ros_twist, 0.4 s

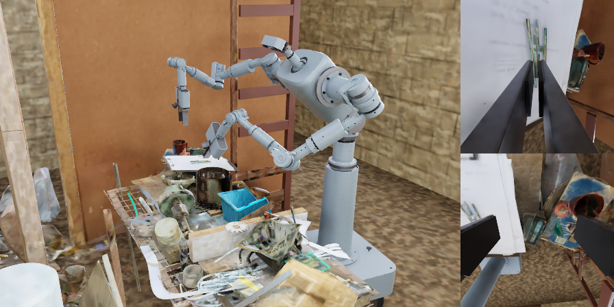R 477 -493 270, 0 0 -100, -3 -100 0, 88. L 425 -256 150, 20 -61 -76, 1 -78 63, 5. Camera 1001 1677 896, -32 -88 -34, -94 34 0

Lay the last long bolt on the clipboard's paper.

right_twist: {linear: {x: 0.000, y: 0.000, z: 0.000}, angular: {x: 0.00, y: 0.00, z: 0.00}}
right_gripper: {position: 0.088}
left_twist: {linear: {x: 0.000, y: -0.028, z: -0.066}, angular: {x: 0.01, y: 0.00, z: 0.00}}
left_gripper: {position: 0.018}
